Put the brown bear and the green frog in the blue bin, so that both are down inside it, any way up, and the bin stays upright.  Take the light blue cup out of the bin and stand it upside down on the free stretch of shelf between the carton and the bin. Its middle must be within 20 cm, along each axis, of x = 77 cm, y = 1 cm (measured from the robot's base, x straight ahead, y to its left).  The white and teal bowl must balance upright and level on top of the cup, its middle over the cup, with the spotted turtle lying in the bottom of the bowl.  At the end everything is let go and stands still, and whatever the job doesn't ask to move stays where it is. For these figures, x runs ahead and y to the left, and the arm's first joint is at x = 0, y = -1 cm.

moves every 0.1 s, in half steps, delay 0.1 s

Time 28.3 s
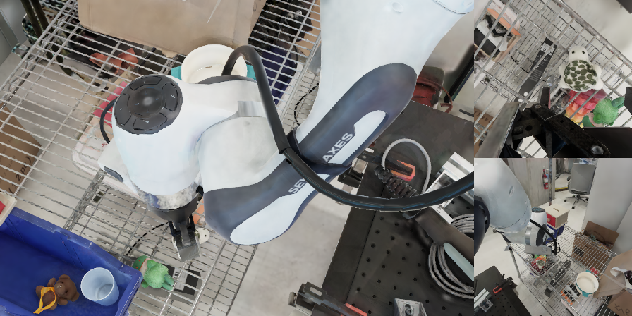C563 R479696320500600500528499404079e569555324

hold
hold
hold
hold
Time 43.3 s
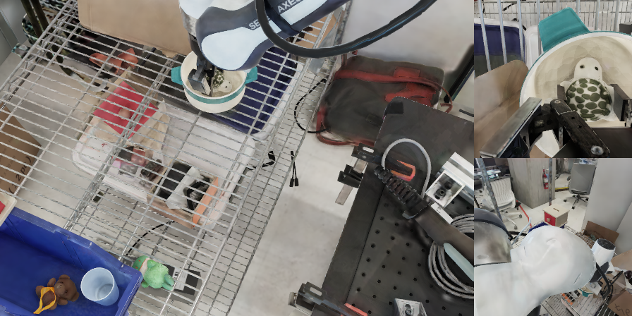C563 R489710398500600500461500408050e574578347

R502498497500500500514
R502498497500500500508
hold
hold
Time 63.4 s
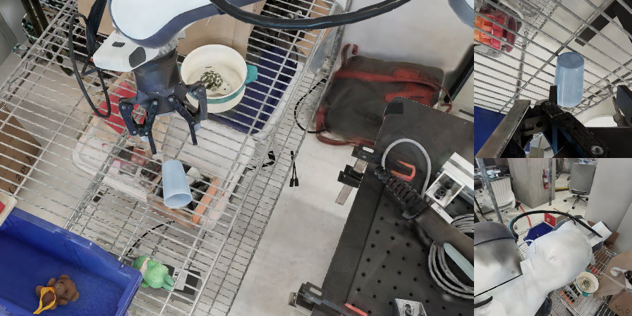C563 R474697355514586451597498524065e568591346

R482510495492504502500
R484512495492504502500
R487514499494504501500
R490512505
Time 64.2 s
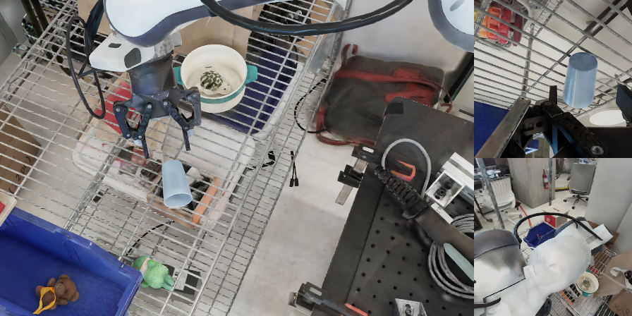C563 R471698353512583446598500522065e566597346

R503496502
R504498500
R506498499
R506498499
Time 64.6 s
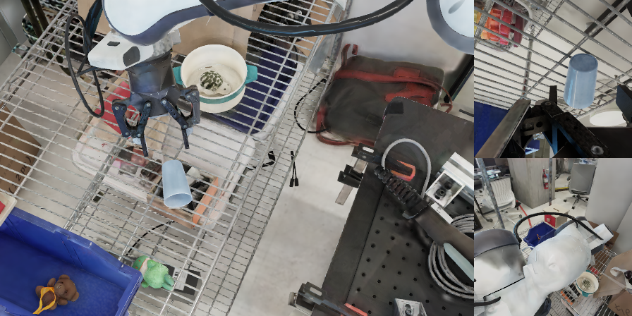C563 R471698354512584446598500522065e565597345

R504496500
R504496500
R504496500
R506496499
R504498498
R505500496
R505500496
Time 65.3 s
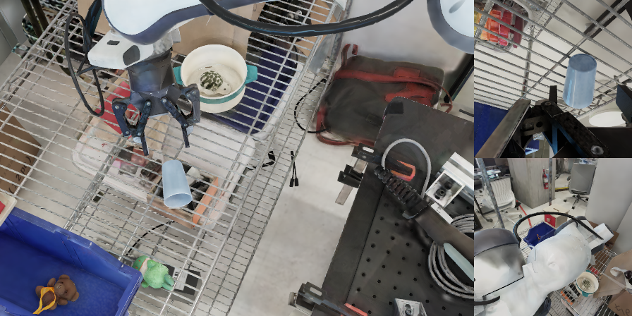C563 R471698354512584447598500522065e565596345

R504500498
hold
hold
hold
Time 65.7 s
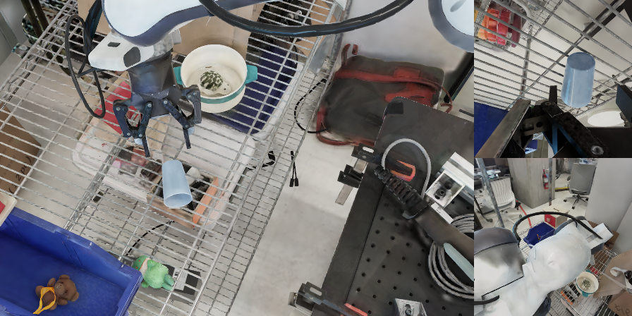C563 R472698354513584447597499522065e566596345

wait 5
R497502498
R497502498
R496508495
R498516492
R501530484499498502500
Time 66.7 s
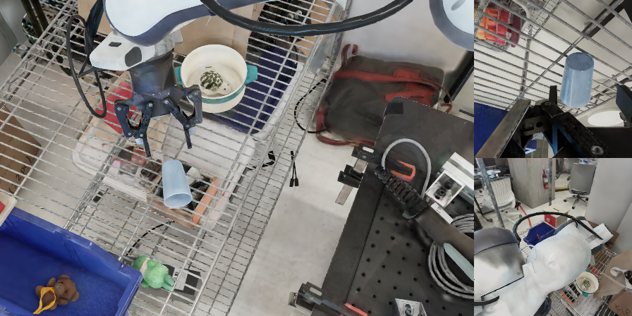C563 R472698354513584447597499522065e566596346

R503542476
R504548474
R504554474
R504552479
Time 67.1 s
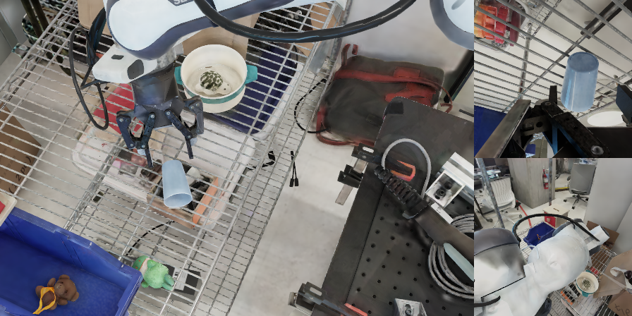C563 R473702350513583446597499523065e566596346

R502550482
R501544487
R500542488
R499532494
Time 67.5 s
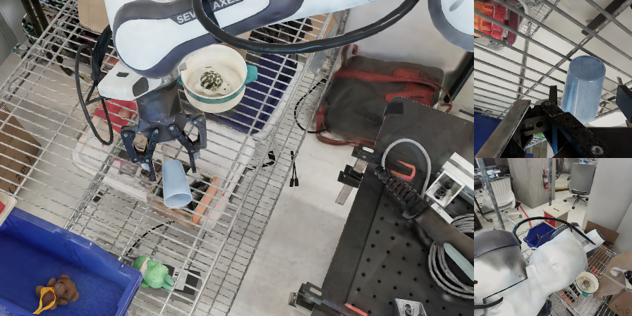C563 R474707346513583446597500523065e566597346

R497524501
R497518505
R496516507
R496516507
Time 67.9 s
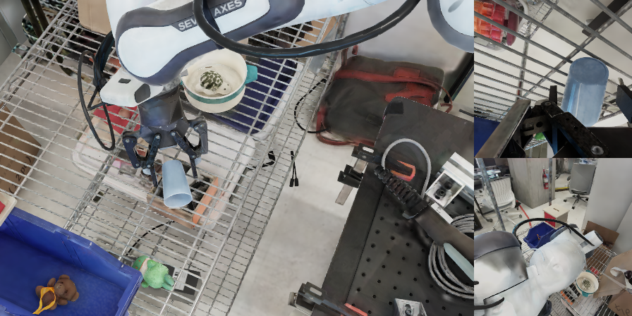C563 R474709345513583445597500523065e566597346

R496516507
R496514507
R497512505
R495508504
R493502503
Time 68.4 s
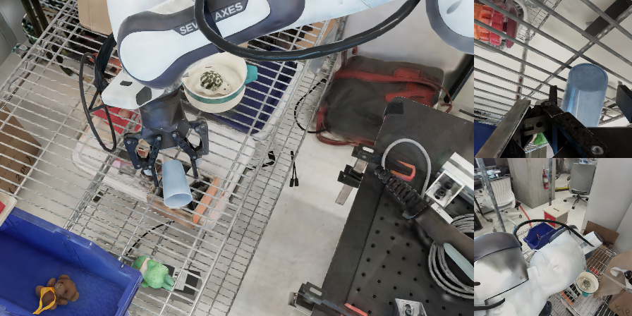C563 R474711346513583446597500523065e566598346

R492498502
R492496502
R494496498
R497498498
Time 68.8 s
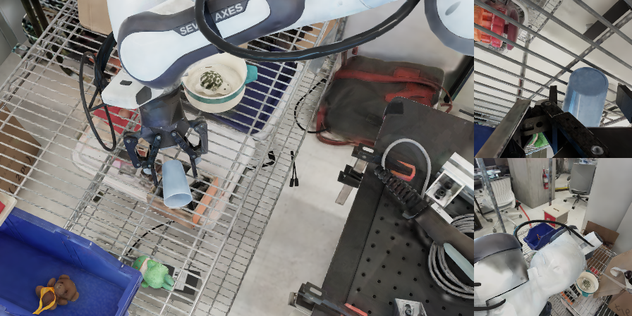C563 R474711346512584447597500523065e566598346

R500498496
R502500497
hold
hold
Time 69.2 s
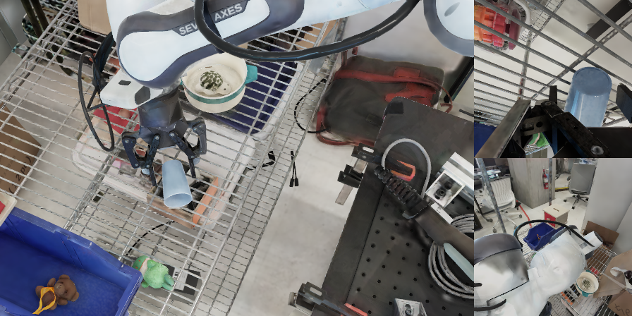C563 R473711346512584447597501523065e566599346

hold
hold
hold
hold
hold
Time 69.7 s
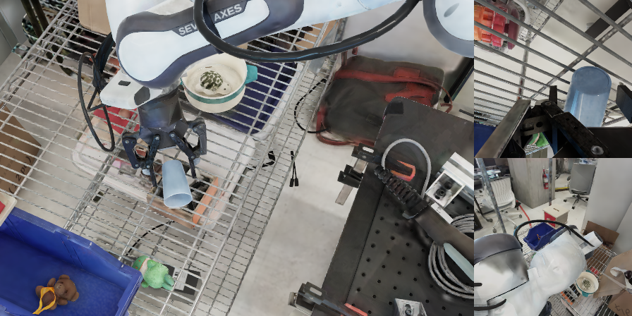C563 R473711346513584447597500523065e566599346

R500498500500500500460
R500500500500500500460
R500500500500500500460
R500500500500500500460
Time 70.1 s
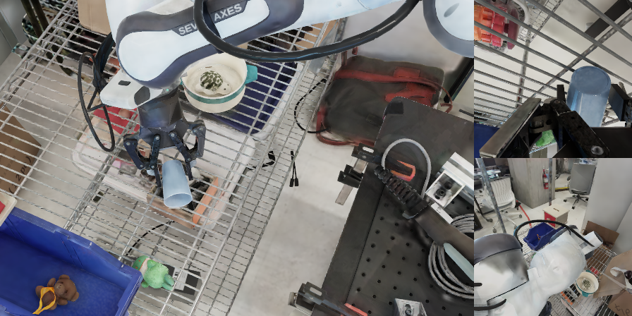C563 R473711346513584446597500523046e566599346

R500500500500500500460
R500500500500500500460
R500500500500500500460
hold
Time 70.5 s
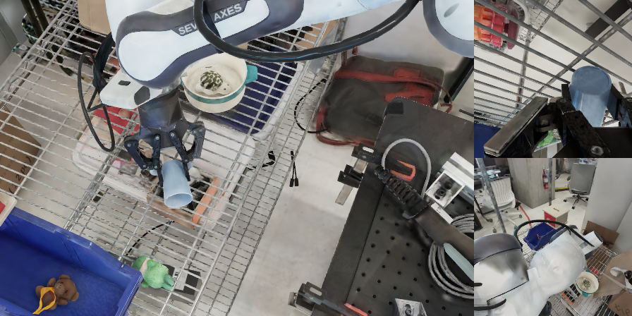C563 R473711346513584446597500523041e566599346

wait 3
R500490500503500499490
R500480500506500499490
R502476501520498498490
R502470504534494498490
R505464503556492498490
R512460500570488497490
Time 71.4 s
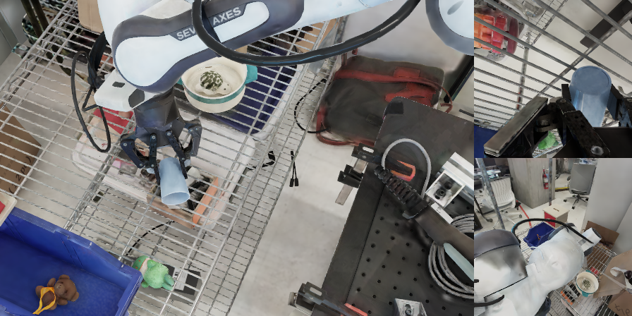C563 R472709347514588454597497523041e565595345

R519458503581488499490
R529456507584488502490
R536454511587488505490
R541454514585490509490
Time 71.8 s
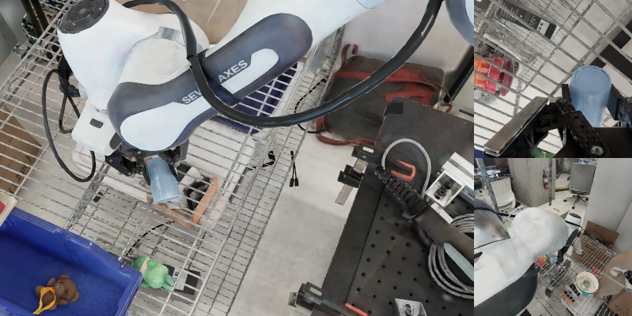C563 R468705346515598491596488526041e562581336

R542452515582490517490
R541450514579490522490
R544452514577488528490
R544454509573488530490
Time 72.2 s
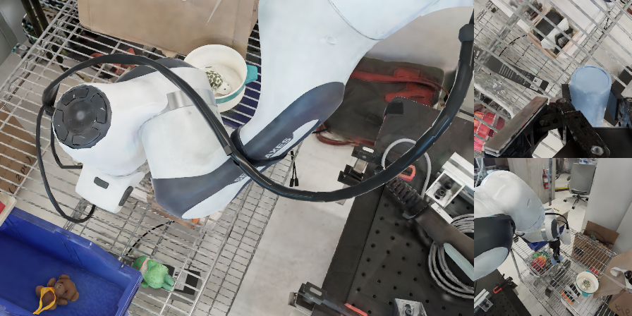C563 R468700348507594535595483526041e559568322

R544474505570488535490
R544494502565486539490
R540512500555486540490
R538520500549486538490
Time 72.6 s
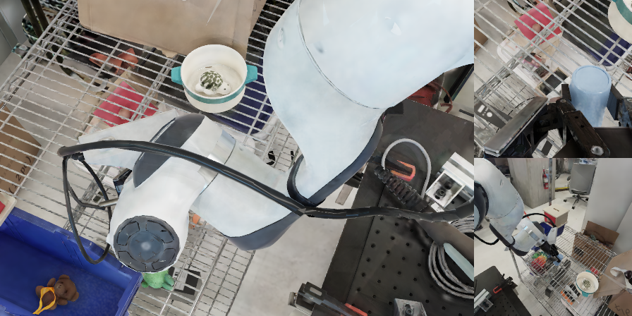C563 R470697350488572568596490528041e556562307

R535524505538490529490
R529528507528494523490
R526528507516498512490
R525526509506500506490
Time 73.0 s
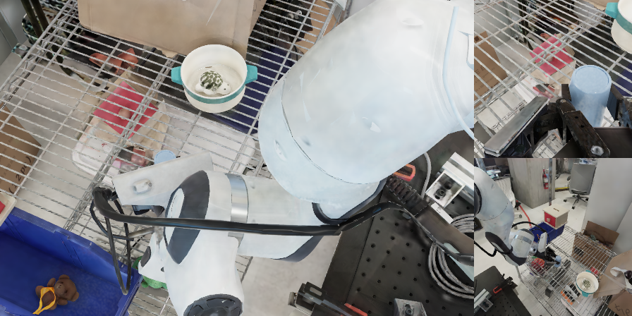C563 R471700349473553580595499533041e552565298

R524518511
R521512511
R521508511
R521510508
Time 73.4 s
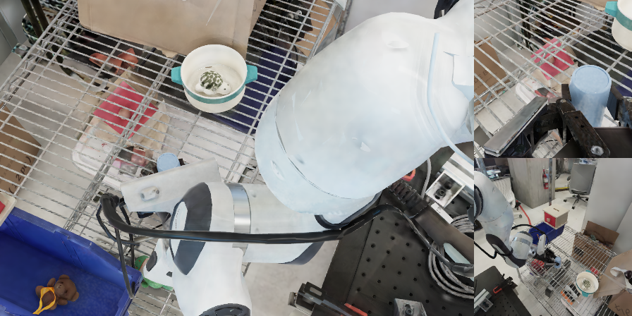C563 R471701349471551581594501533041e551567297

R522510507
R522510507
R520510506
R518508502
R513506499
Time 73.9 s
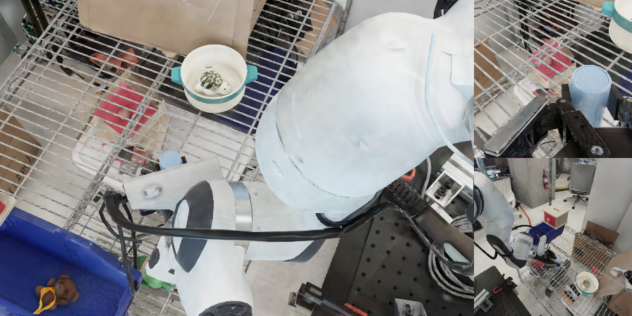C563 R473702350472551582595500532041e551567297

R508502495
R503500495
R499498497
R499496497
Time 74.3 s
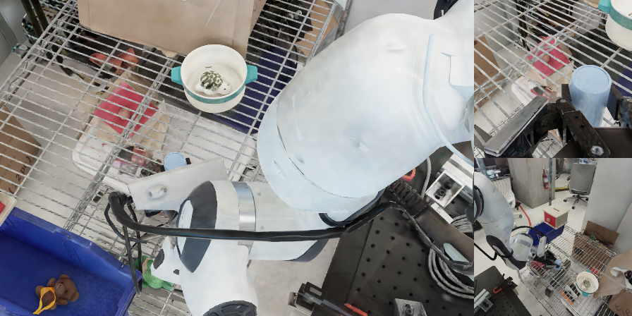C563 R474703350472551581595500532041e551567297

R498496499
R498496499500500500524
R500496500500500500524
R500496500500500500524
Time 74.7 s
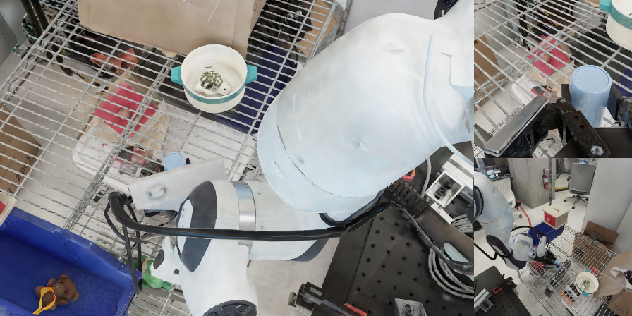C563 R474703350472552581595500532045e551567297

R500496500500500500517
R502496501500500500508
hold
hold
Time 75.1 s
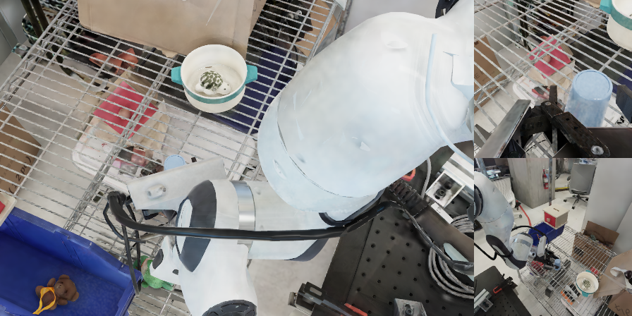C563 R474703350472551581595501532065e551567297

hold
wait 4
R500488496
R502476489
R505460484498502503500
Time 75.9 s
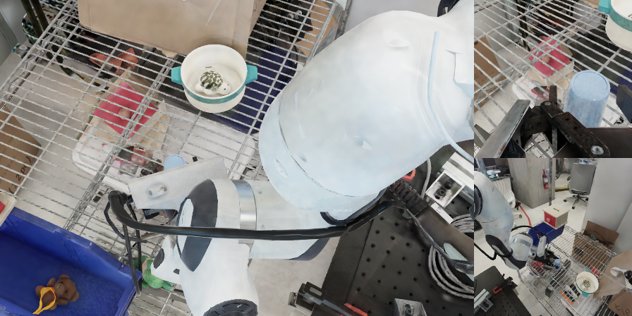C563 R474702350472551581595500532066e552566297

R507448478494504506500
R510450478487508513500
R512456477478514519500
R513470468467522529500
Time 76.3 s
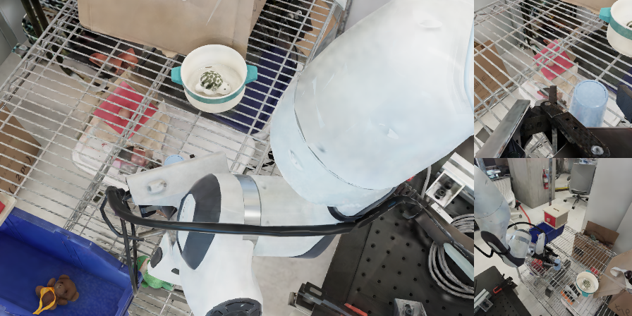C563 R473696348470552580595506532066e555561296

R511482460457528537500
R511494453450534542500
R507500448444538543500
R505502448443542542500
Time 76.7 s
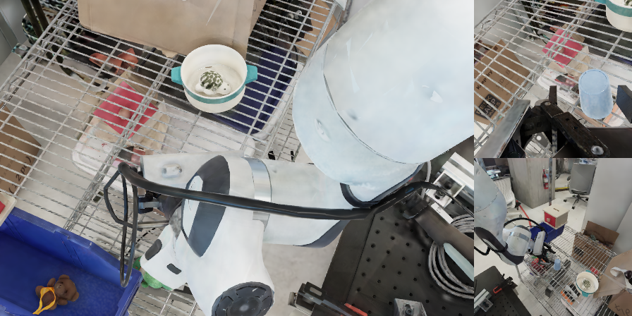C563 R474693341467562571594529519066e559555298

R502502449441546541500
R499502450441548541500
R499504450440550538500
R499504450441552536500
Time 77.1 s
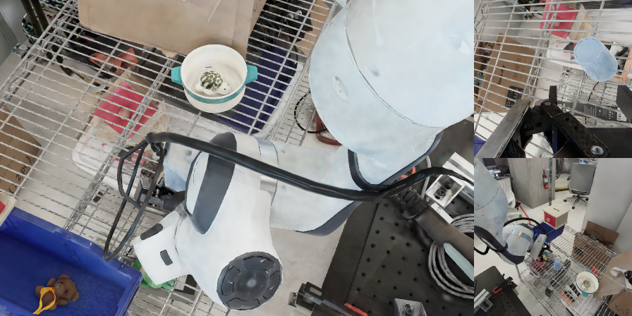C563 R473693334465574558586550489066e562552302

R496504450441552533500
R493504451440554531500
R492504452440554531500
R491504451441556526500
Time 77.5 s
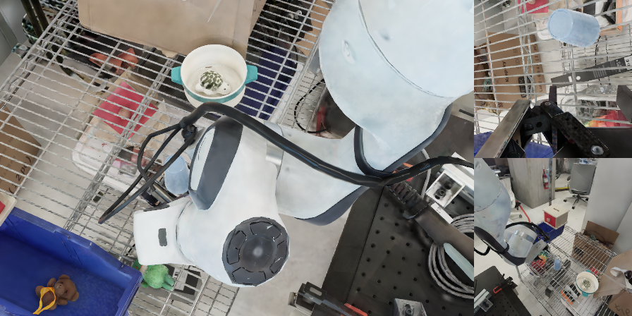C563 R473694326463583542570555454066e564551305

R490504453440556523500
R488504452439556521500
R486506451439558518500
R485510450438558515500
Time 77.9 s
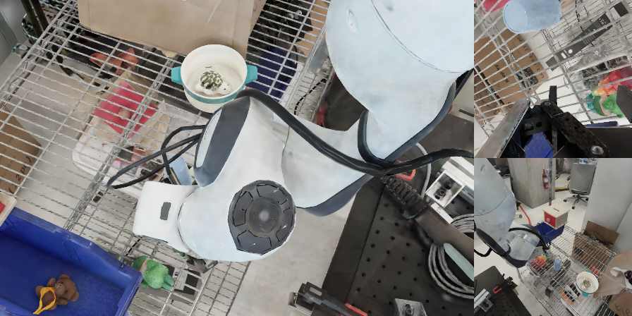C563 R473694318462589526547543423066e566551309

R481514448438558512500
R480518449441554510500
R479520451445552508500
R480518461455544504500
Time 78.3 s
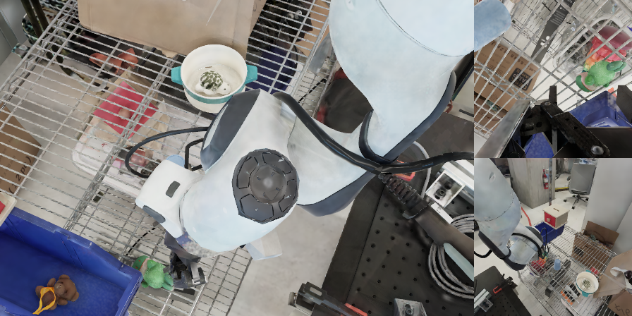C563 R473694310460591509522519404066e566552313

R478516467463536502500
R480512480476524501500
R482510491485516502500
R482508498490510501500
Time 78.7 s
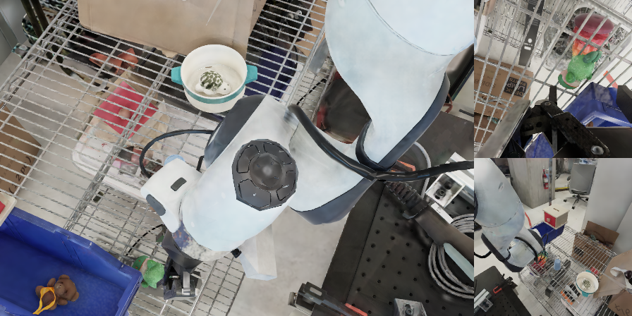C563 R472696305460592500507503400066e565554316

R482506503494506501500e498516522
R482506505496504500500
R484508506
R485510509
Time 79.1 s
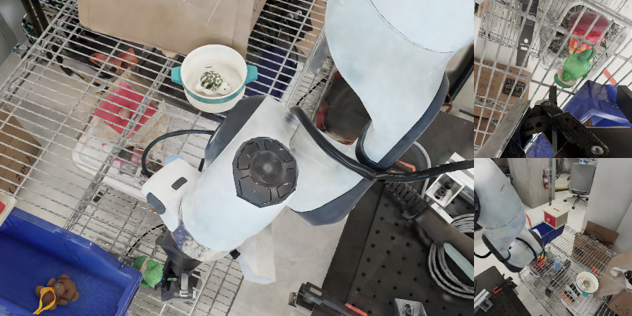C563 R472695304459591498504500400066e565555317

R487510509
R488506504
R490504501
R494500501
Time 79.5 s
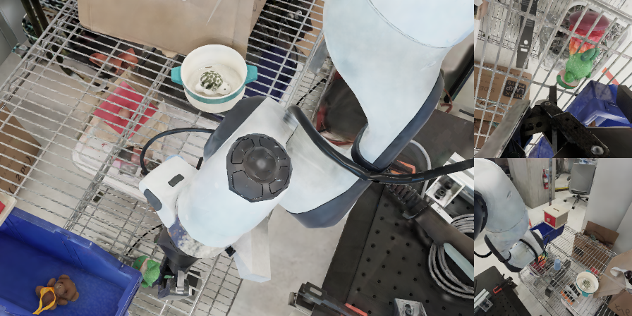C563 R471697305460592498503499400066e565556320

hold
hold
hold
hold
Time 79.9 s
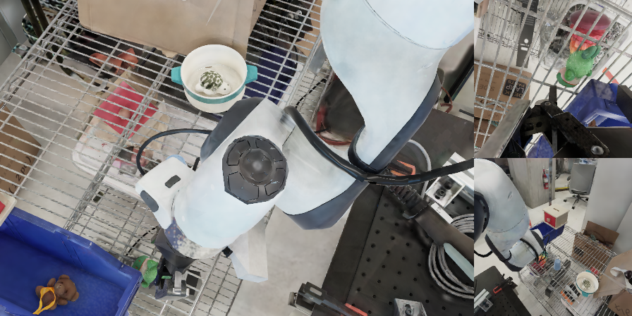C563 R470697305460592498504500400066e565557320

hold
R499508502
R498518503
R493538503
R488558504
R483568501
R481570497
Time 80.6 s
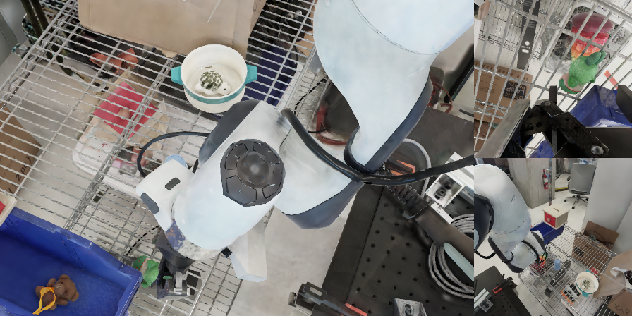C563 R470701306461592499504500400066e563560320

R480562494
R480552494
R482544495
R485536498
